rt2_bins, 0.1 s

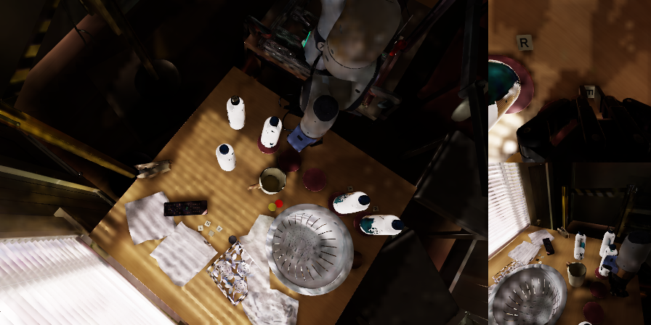R 331 127 18, 0 1 -100, -50 87 0, 18. Camera 707 116 1009, -19 -14 -97, -56 83 -1

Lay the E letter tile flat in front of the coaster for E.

0 128 128 128 128 128 128 255
